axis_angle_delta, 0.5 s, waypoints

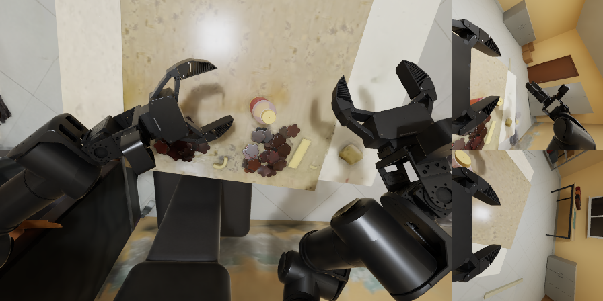R 473 -346 250, 79 20 -58, 26 -97 2, 94. L 427 -112 252, 35 -92 -18, -92 -30 -25, 94. Camera 460 -101 695, -31 -1 -95, 2 -100 0

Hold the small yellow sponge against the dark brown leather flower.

left position: -5.6 1.2 -5.5; rotation: 0.47 0.24 -0.85 11.3
